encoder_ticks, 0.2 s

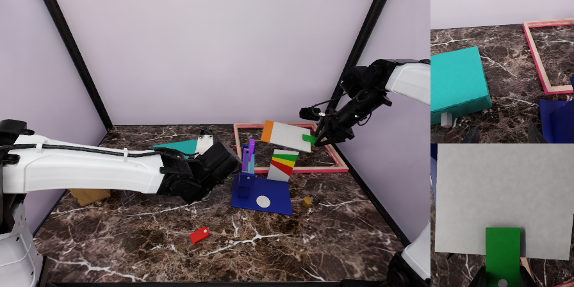R joints 6 104 99 -75 -22 -70, 372 -325 201, 15 39 -91, 96 -29 3, 27. L joints -67 110 80 -22 -50 -44, 305 27 166, 85 -6 -52, -6 -100 1, 44. Camera -89 1 581, 76 1 -65, 0 -100 -1
2114,3231,3177,1192,1794,1248,27,1290,3295,2958,1796,1479,1545,44

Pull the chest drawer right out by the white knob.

2121,3303,3249,1218,1821,1342,0,1322,3271,2917,1746,1516,1469,45
